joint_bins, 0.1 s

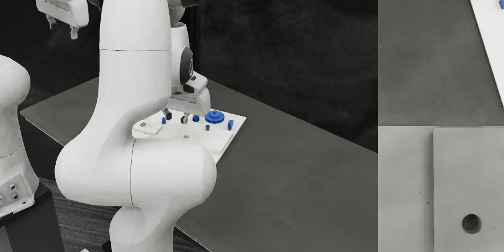R joints 39 24 -2 -128 -1 153 67, 437 74 94, 2 -1 -100, 28 -96 2, 37. L joints 10 -31 13 -154 10 121 62, 324 400 305, -5 1 -100, -2 -100 -1, 78. Camera -382 -705 840, 62 55 -57, 66 -75 0

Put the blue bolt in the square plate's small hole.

125 130 128 131 128 126 125 121 128 128 128 128 128 128 128 255
